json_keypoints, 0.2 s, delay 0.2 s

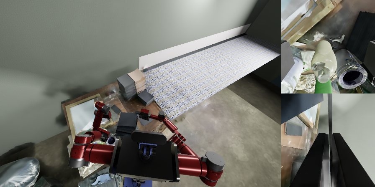R 491 111 282, 25 96 -14, 4 13 99, 1. L 377 431 268, 0 -3 -100, -1 -100 3, 78. Camera -125 34 1370, 63 4 -77, 11 -99 3
{"right": {"points": [460.8, -4.3, 298.7, 490.3, 109.3, 271.2, 491.2, 112.1, 292.4]}, "left": {"points": [376.8, 433.6, 387.7, 376.4, 381.6, 269.0, 377.1, 479.6, 266.5]}}

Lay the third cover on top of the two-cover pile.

{"right": {"points": [472.4, -55.8, 342.1, 514.4, 53.9, 315.4, 515.3, 56.5, 335.2]}, "left": {"points": [376.8, 433.6, 387.7, 376.4, 382.2, 269.0, 377.1, 479.0, 266.5]}}
